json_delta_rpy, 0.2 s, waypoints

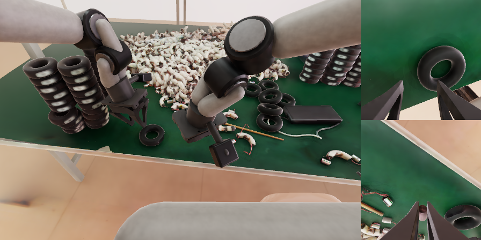R 341 27 56, 20 9 -98, -47 88 -1, 9. L 399 179 46, -9 -23 -97, -36 -90 24, 40. Base. Camera 61 59 407, 69 0 -72, 0 -100 0

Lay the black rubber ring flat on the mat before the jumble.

{"right": {"position": {"x": 1.2, "y": 0.6, "z": 0.2}, "rotation": {"roll": 0.1, "pitch": -0.1, "yaw": 0.0}, "grip": 0.00}, "left": {"position": {"x": 0.1, "y": -0.4, "z": 0.0}, "rotation": {"roll": -0.1, "pitch": 0.0, "yaw": 0.0}, "grip": 0.43}, "base": {"forward": -0.1, "left": 0.0, "turn_left": 0.0}}
